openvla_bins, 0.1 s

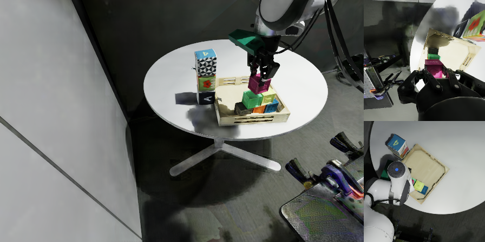R 276 -150 645, 9 70 71, -30 -66 69, 48. Camera 568, -9 -70 -71

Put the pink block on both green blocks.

131 128 131 129 129 129 23
